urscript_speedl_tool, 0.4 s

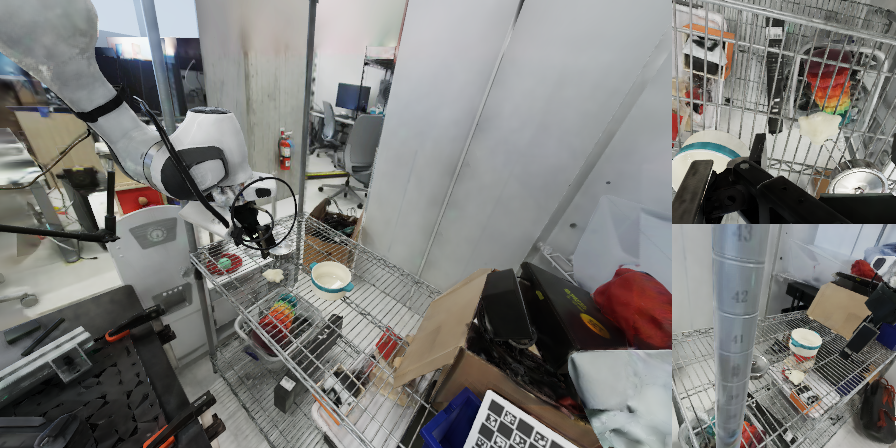R -165 408 529, 13 98 15, -87 4 48, 88. Camera 587, 6 49 87, 99 -12 0

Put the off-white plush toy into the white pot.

speedl(in_tool([-0.041, 0.018, 0.104, -0.05, -0.05, -0.06]), a=5)
rq_move(0)
